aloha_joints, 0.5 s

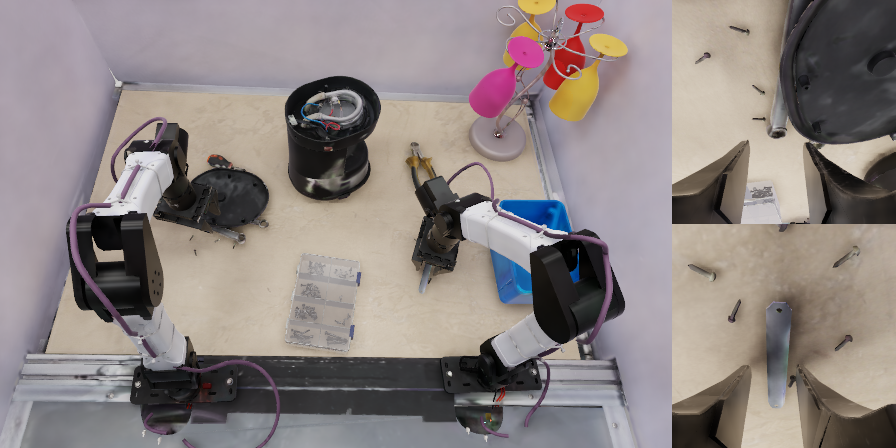R joints 22 91 50 -42 6 41, 233 -204 20, 16 -5 -99, -34 -94 -1, 34. L joints 2 101 74 -59 2 -73, 326 273 77, 8 -3 -100, 96 -27 8, 38. Camera -146 61 956, 46 -6 -88, -4 -100 5
[0.033, 1.764, 1.292, -1.030, 0.035, -1.280, 0.42, 0.381, 1.587, 0.871, -0.730, 0.112, 0.723, 0.38]

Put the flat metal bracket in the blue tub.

[0.006, 1.826, 1.172, -0.823, -0.012, -1.489, 0.43, 0.381, 1.587, 0.871, -0.730, 0.112, 0.723, 0.37]
